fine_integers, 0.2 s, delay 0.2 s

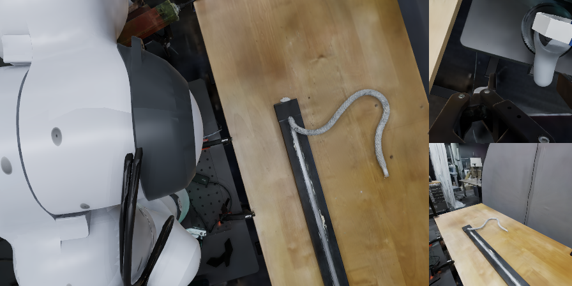R 77 375 136, 8 -48 -87, -95 -31 9, 70. Camera 181 98 900, -1 4 -100, 97 -24 -2
7651,37517,13639,22325,-15772,4993,7012

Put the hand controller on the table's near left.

3547,37194,10728,22274,-15379,4775,6973
